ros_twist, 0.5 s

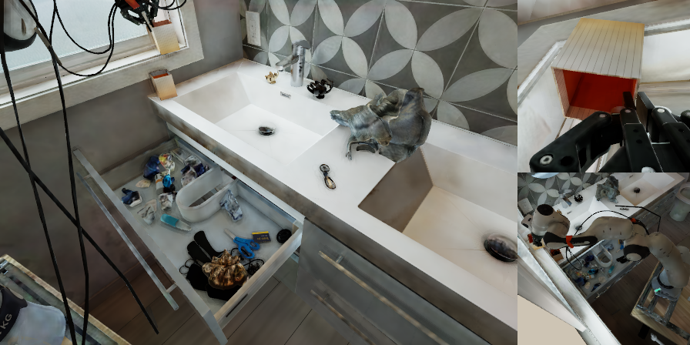R 814 327 214, 43 21 -88, -80 55 -25, 6. Camera 106 -475 434, 63 36 -69, 46 -89 -5

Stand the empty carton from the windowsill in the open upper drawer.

twist: {linear: {x: 0.002, y: -0.014, z: 0.042}, angular: {x: 0.03, y: 0.04, z: 0.01}}
gripper: {position: 0.007}
